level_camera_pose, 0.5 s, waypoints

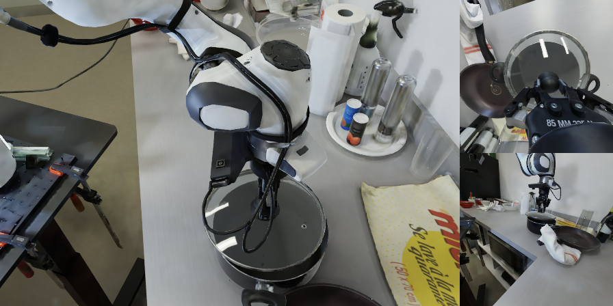R 67 636 433, -3 100 -3, 4 3 100, 48. Camera 813, 0 75 67, 100 0 0
R517659358497600497504503600048

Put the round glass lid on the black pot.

R522658357500600500502500600008
